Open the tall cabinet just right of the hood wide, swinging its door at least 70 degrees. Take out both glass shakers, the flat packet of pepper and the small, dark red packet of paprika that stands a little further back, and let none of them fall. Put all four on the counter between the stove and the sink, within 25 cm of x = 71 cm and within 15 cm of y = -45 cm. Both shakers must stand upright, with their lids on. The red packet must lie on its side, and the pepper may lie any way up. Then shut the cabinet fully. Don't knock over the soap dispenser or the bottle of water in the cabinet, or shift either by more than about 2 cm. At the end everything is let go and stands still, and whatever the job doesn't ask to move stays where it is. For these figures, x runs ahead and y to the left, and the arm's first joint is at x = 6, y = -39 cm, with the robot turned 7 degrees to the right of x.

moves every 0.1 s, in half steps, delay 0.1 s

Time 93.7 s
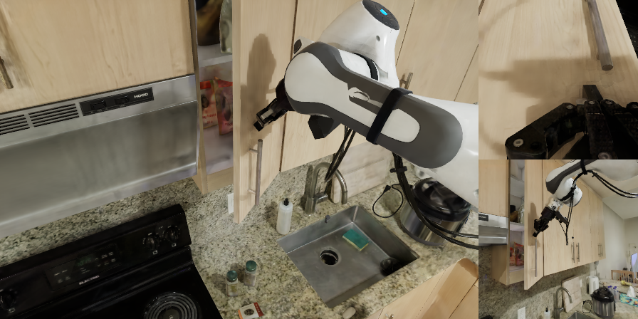C538 R510604418454579540433499426000e587572283

R431502590502548499500
R441498588502540499500
R454496583503532501500
R464494575503526501500
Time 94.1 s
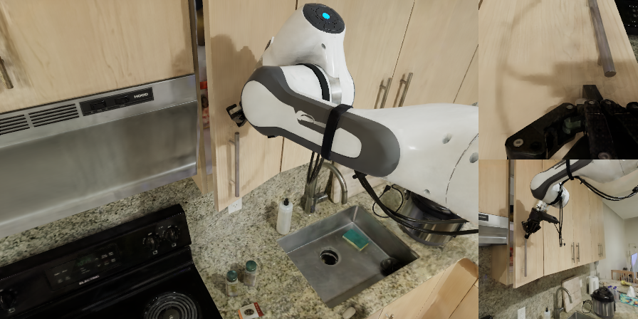C538 R500606426465580549418500443000e580571290

R469492567503522501500
R472492562503518501500
R478492549503514501500
R484494538503508501500
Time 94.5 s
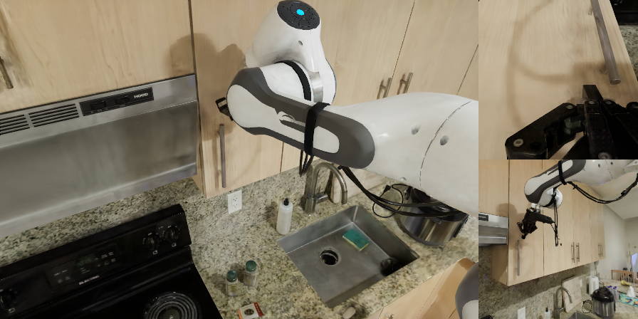C538 R497606432470580552413500451000e577570297

R491496529503506501500
R496496523
R504496505499504498500
R511496490496504495500
